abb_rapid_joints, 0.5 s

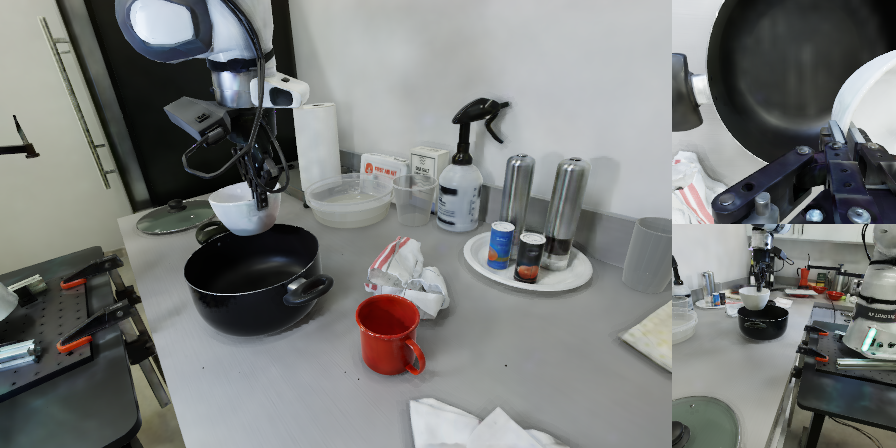R joints -21 6 -2 -138 13 140 -35, 450 -166 203, 0 17 -99, -2 99 17, 7. Camera 248 -681 409, 51 74 -44, 80 -60 -9
MoveAbsJ [-21.1,5.8,-2.4,-137.6,12.6,139.6,-35.1], vmax, fine, tool0;
g_MoveTo 6.5;

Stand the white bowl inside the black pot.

MoveAbsJ [-23.6,13.2,-3.5,-140.3,17.7,148.4,-43.1], vmax, fine, tool0;
g_MoveTo 0.0;
